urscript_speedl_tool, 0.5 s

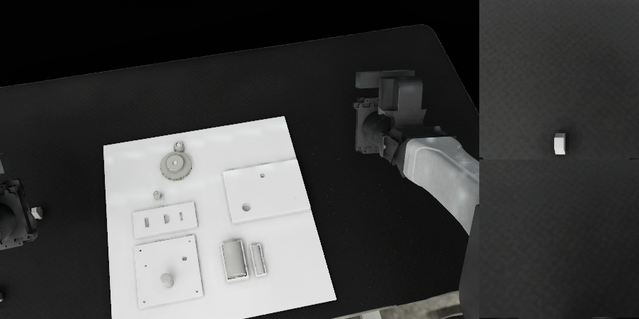R 243 732 419, -4 74 68, 100 0 6, 10. L -373 694 228, -17 76 63, 97 2 23, 28. Camera 763, 0 89 46, 100 0 0

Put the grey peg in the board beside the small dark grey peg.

speedl(in_tool([0.000, 0.000, 0.000, 0.00, 0.00, 0.00]), a=5) # right
rq_move(255) # right
speedl(in_tool([0.001, 0.001, 0.000, 0.00, 0.00, 0.00]), a=5) # left
rq_move(157) # left
